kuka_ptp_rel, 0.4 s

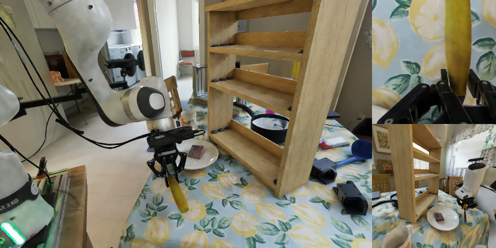R joints -19 13 17 -145 -52 147 -41, 429 -54 42, -1 -37 -93, -100 3 0, 26. Camera 297 -529 490, 34 83 -43, 91 -40 -5

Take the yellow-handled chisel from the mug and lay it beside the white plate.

PTP_REL {A1 0.24, A2 2.24, A3 -0.58, A4 0.86, A5 -2.78, A6 0.17, A7 2.13}
GRIP(0.4)
